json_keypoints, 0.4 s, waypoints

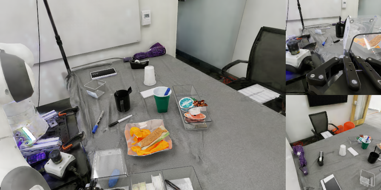R 207 -400 103, 45 89 -5, 89 -45 -7, 2. Camera 242 -737 606, 33 76 -56, 90 -44 -6
{"arm": {"points": [153.8, -507.1, 109.2, 197.3, -394.8, 103.6, 217.3, -404.9, 102.0]}}

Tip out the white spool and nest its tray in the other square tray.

{"arm": {"points": [153.2, -507.0, 104.8, 198.7, -395.5, 101.3, 216.5, -404.6, 99.9]}}
